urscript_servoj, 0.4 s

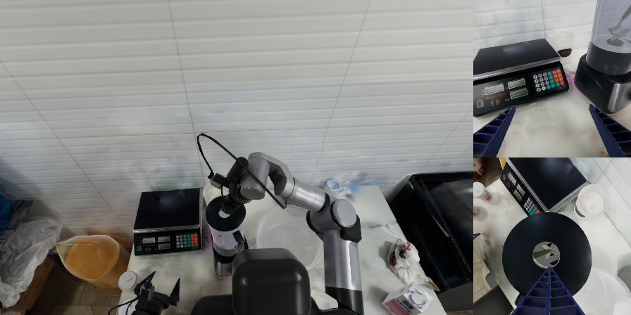R joints -111 -37 47 -83 -94 97 -69, 402 54 434, 24 35 -90, 82 -57 0, 0. L joints 66 47 11 -136 9 -17 62, 239 317 201, 92 -27 -29, -29 -96 -3, 103. Camera -66 39 1222, 67 -3 -74, -6 -100 -2
servoj([-1.9352, -0.6538, 0.8276, -1.4457, -1.6429, 1.6850, -1.2068]) # right
rq_move(255) # right
servoj([1.1502, 0.8273, 0.1939, -2.3652, 0.1544, -0.2881, 1.0840]) # left
rq_move(0) # left

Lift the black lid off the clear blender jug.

servoj([-1.8829, -0.6209, 0.9401, -1.4856, -1.6013, 1.5569, -1.1827]) # right
